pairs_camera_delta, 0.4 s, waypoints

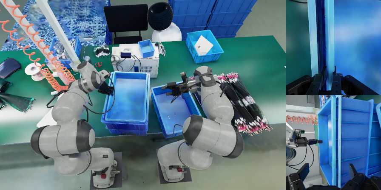R 150 -26 1075, -90 16 41, 43 47 77, 88. L -244 -4 1156, 32 48 82, 95 -11 -31, 17. Camera 1347, -1 -49 -87

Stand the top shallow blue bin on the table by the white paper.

R: position x=+0 y=+0 z=+0 | L: position x=-22 y=-47 z=-85 rotation rx=-0.1 ry=+0.0 rz=-0.1 grip=-17
